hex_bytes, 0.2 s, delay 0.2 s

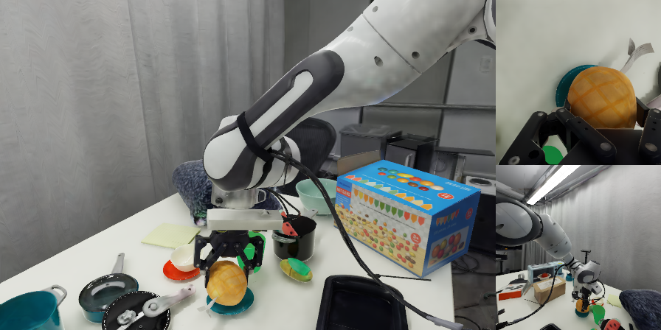R -55 434 516, -11 96 -24, -97 -16 -21, 77. Camera 479, -1 32 95, 100 2 0

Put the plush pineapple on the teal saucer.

84F7FC735800800800002
